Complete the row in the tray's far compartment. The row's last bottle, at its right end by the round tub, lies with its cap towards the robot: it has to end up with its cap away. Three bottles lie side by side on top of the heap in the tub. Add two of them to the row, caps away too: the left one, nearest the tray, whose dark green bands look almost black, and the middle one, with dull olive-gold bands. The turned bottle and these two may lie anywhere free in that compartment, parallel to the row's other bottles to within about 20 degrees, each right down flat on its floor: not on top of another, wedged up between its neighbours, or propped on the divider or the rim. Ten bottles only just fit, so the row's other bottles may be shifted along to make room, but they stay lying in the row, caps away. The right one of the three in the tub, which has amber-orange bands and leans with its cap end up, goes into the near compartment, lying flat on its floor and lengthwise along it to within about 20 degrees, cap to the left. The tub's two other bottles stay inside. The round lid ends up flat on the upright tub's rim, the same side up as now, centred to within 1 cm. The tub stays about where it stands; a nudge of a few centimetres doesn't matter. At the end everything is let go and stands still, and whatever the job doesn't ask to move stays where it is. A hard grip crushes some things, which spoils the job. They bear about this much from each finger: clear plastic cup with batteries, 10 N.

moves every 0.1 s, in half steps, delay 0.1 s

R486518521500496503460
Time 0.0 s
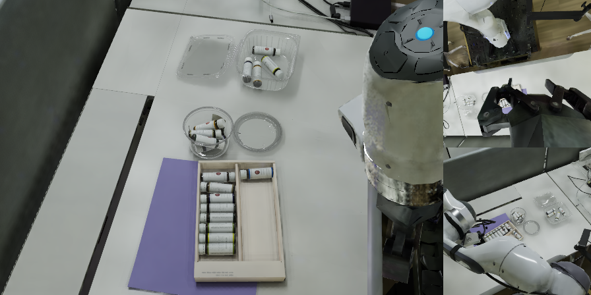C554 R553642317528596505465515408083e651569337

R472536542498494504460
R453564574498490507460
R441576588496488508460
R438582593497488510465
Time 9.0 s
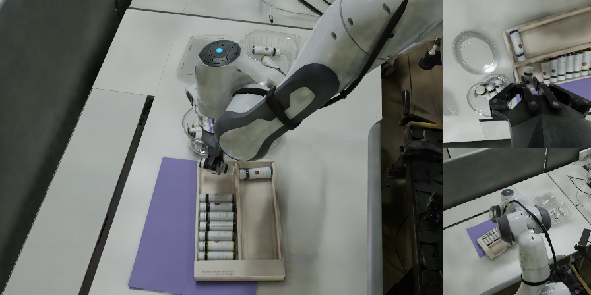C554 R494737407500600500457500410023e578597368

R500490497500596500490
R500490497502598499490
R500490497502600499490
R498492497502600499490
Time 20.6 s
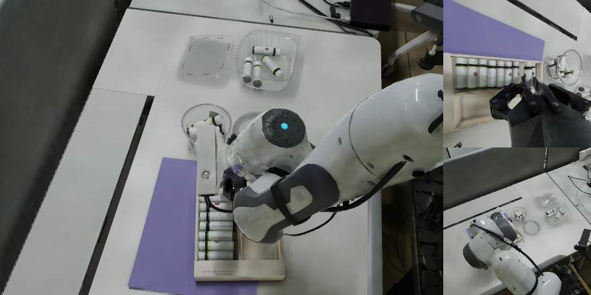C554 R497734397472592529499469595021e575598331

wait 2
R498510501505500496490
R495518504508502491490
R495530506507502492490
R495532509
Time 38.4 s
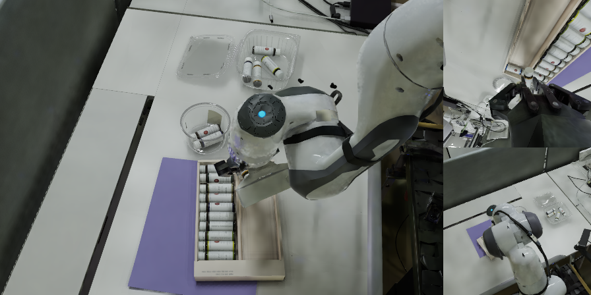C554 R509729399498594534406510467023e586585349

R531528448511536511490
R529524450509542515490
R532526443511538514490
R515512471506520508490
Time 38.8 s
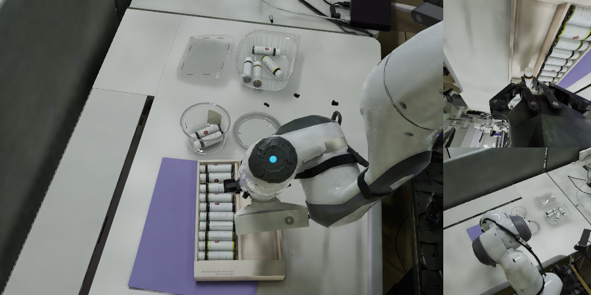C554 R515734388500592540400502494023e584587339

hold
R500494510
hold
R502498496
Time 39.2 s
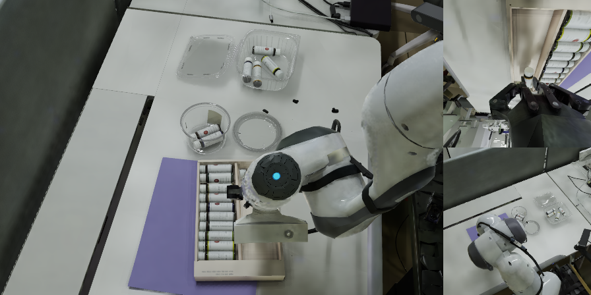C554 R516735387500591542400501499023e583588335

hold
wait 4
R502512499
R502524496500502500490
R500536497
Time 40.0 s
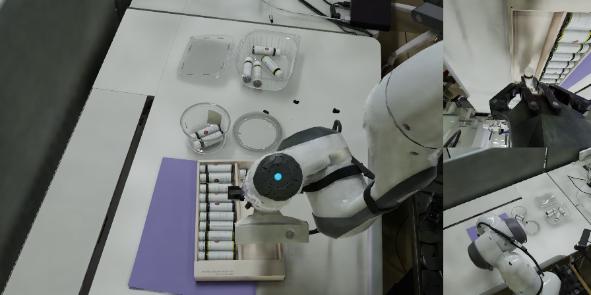C554 R516736386500591542400500499023e583588335

R496540498
R496532501
R496526501
R497512500
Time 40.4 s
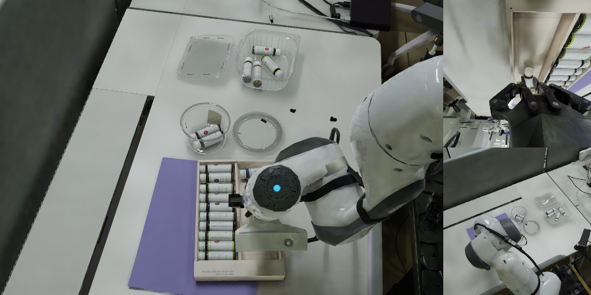C554 R517743386500591542400500500023e579593333

R497506500
R497502500498502501514
R497504500498502501506
R497504500500500500506
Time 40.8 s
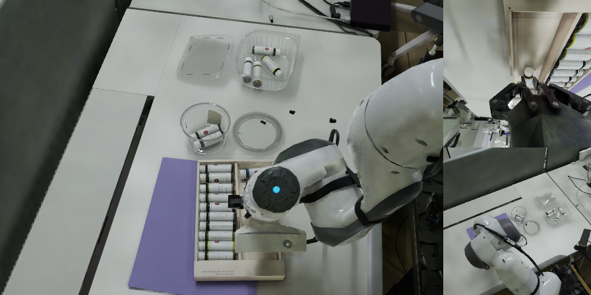C554 R516744386500591542400500501029e578594333

hold
hold
hold
hold
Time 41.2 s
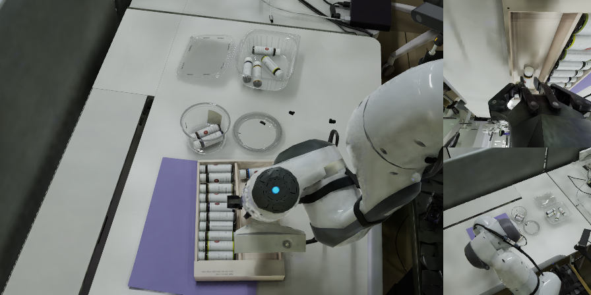C554 R516744386500591542400500500028e579592334

hold
R501470502
R502440506
R518426544487504500500
R535438582474508499500
R543454618466510501500
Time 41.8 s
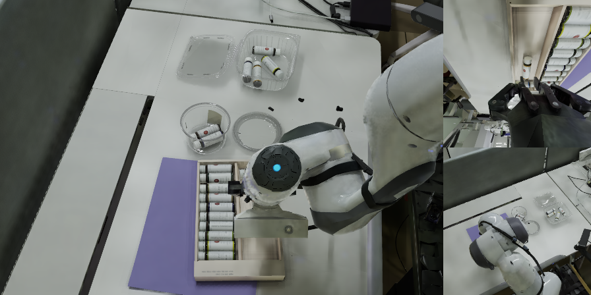C554 R519732394502594535400501504028e587586342

R539458616467510503500
R540480601467510503500
R536500606468510502500
R534530610474506502500
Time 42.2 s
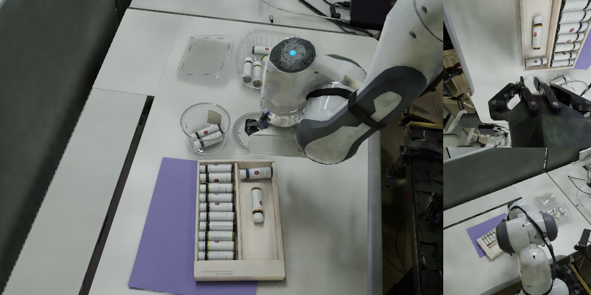C554 R527727416502599515401500512028e594581361

R530550601480504503500
R519550571485504504500
R514538555490504503500
R502512526
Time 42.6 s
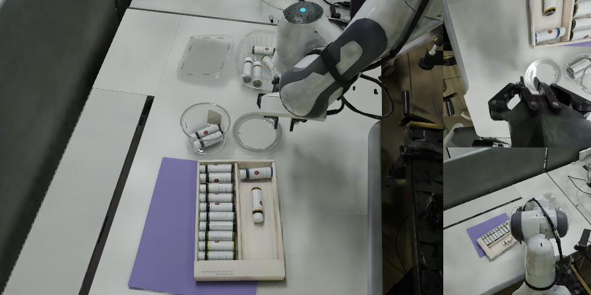C554 R534736435501600502401501516028e592588376

R499502506
R496496495
R500496497
R504498502
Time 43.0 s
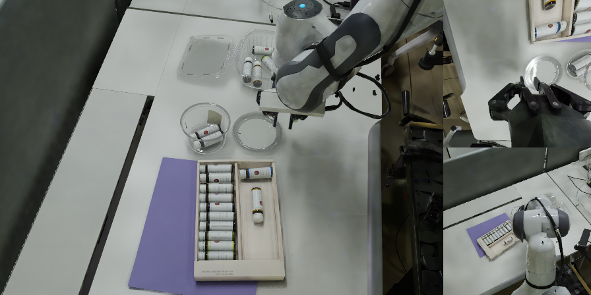C554 R533737437500600500401500516028e591589378

R503498500
hold
hold
hold
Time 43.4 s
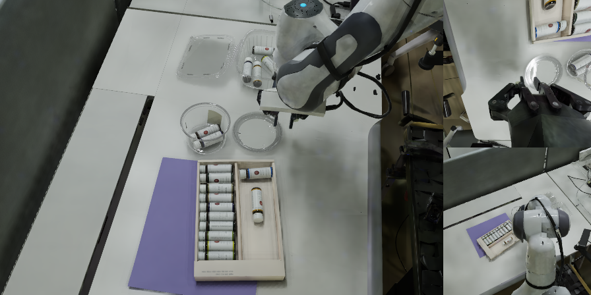C554 R534736437500600500401500516028e591589378

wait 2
R500520503
R498540504
R498550504
R495542504
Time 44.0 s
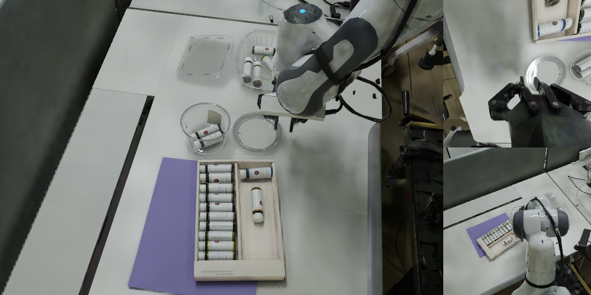C554 R534741437501600500401501516028e590591380

R497524502
R497520502
R497514502
R497506502
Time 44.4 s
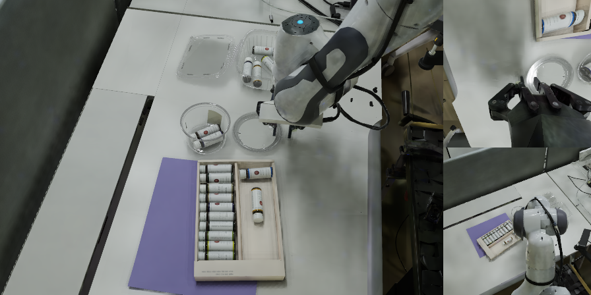C554 R534746437501600500401501516028e587595382

R498500501500500500471
R500502500500500500471
R500502500500500500475
R500502500500500500485
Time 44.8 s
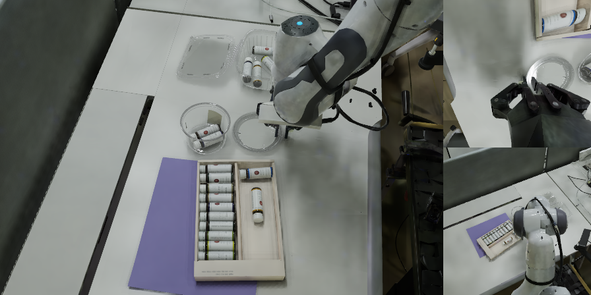C554 R534747437501600501401501516005e587595382

R498502501500500500494
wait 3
R503486500
R508468501
R513440500499500506497
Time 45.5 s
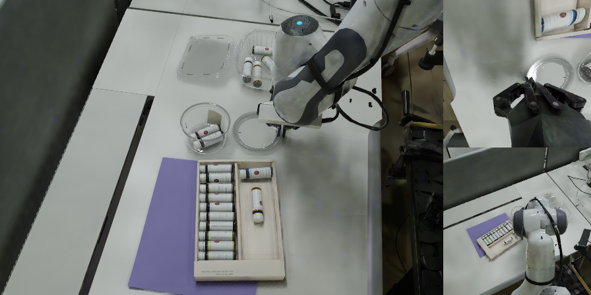C554 R534746438501600501401501516003e588594381

R516422501500500510497
R513412497499500508497
R508408497
R470428490500498500497
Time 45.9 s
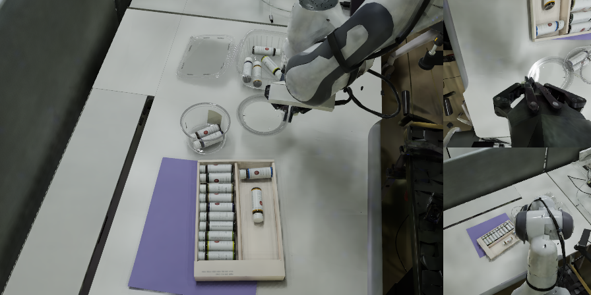C554 R536730438496600501401496516003e595586377

R444450490
R413486486
R405500487
R403506491
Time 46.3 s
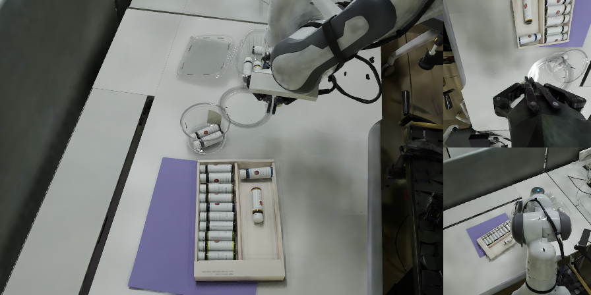C554 R520722435495600501401495515003e594585373

R401506490
R420502491
R438500495
R473498501
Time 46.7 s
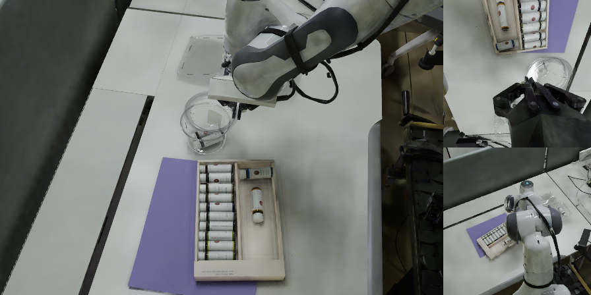C554 R504723433495600501401495515003e586591374

R492498503
R504498502
R504498502
R503496500
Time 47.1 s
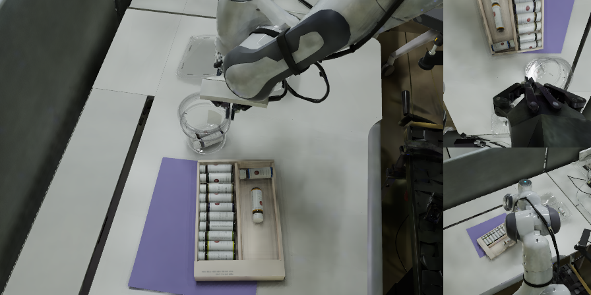C554 R502723433496600501401496515003e585593374

R503496500
hold
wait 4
R498510501500502503497
R500522503
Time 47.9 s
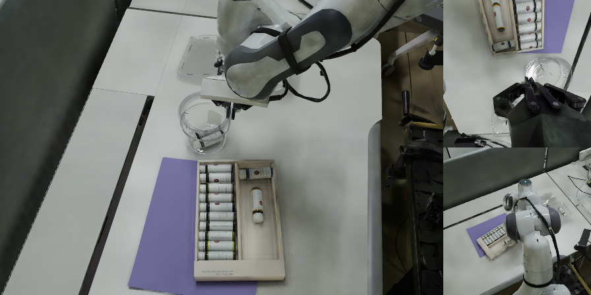C554 R502723433496600501401496516003e585593374

R500530503
R497530500
R494514499
R496504501
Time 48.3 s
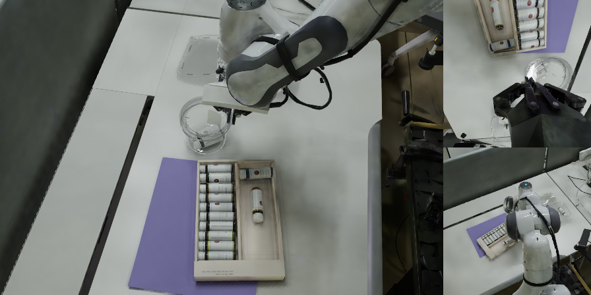C554 R502728433495600501401495516003e584594376

R497500502500500500515
R500502500500500500515
R500502500500500500513
hold
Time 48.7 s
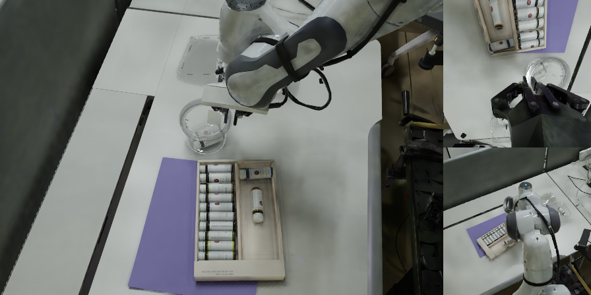C554 R502728433495600501402495516016e583595376

hold
hold
hold
R500480500
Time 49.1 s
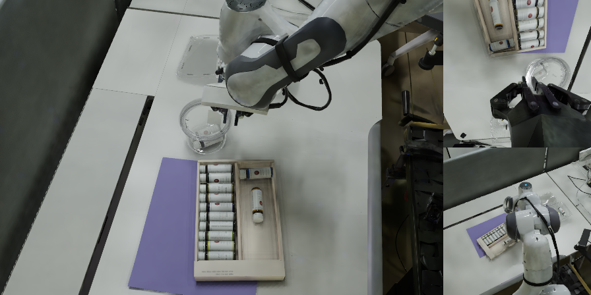C554 R502728433495600501402495516017e584594375

R500458500
R504436489499500498540
R513432480499500498540
R516440478500500500540
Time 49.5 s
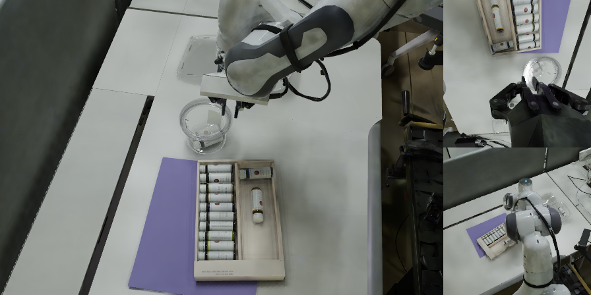C554 R502717432494600501401494516030e587590373

R516446478502500499540
R511470489500500497530
R506490495500500497521
R502506503500500500512
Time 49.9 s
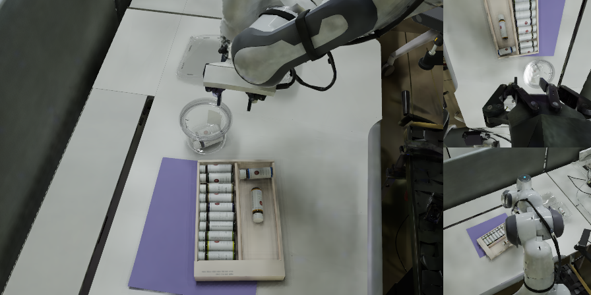C554 R504710429495600501401495516067e592585370

hold
hold
hold
hold
hold
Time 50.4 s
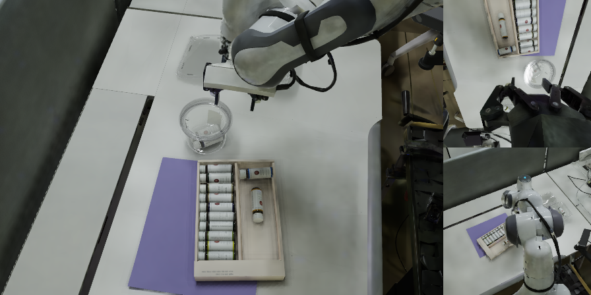C554 R504711429495600501401495516070e591585370

hold
hold
hold
hold
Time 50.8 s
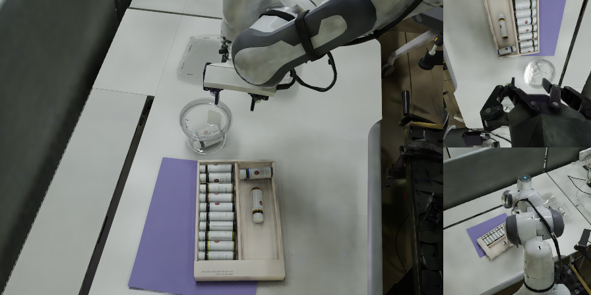C554 R504711429495600501401495516070e591585370

hold
hold
hold
hold
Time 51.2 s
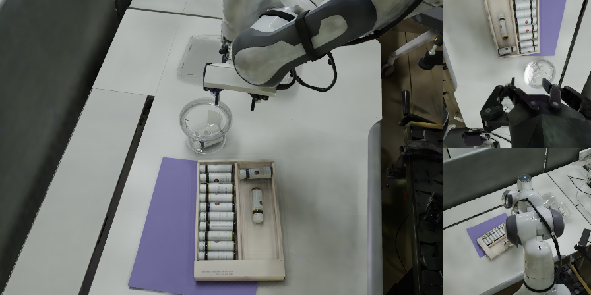C554 R504711429495600501401495516070e591585370

hold
hold
hold
hold
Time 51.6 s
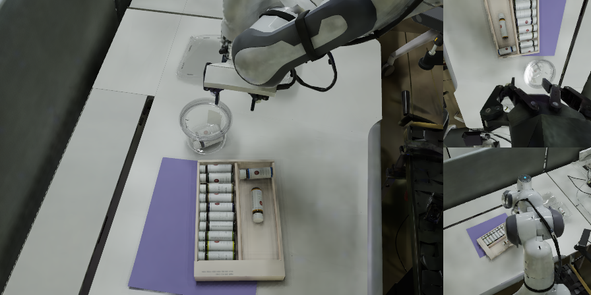C554 R504711429495600501401495516070e591585370

done
